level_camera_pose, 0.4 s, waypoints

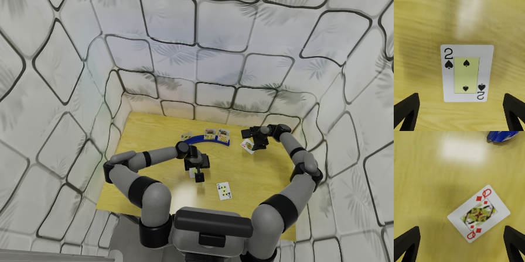R 325 1103 559, -28 96 -1, -10 -1 100, 77. L 27 1144 434, 0 100 0, -99 0 -14, 77. Camera 1210, 2 87 50, 100 -3 0
R581776390472596499490499600077 L507786359500600500401500486077

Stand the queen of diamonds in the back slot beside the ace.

R588779388461590517533496594078 L507786359500600500401500486079
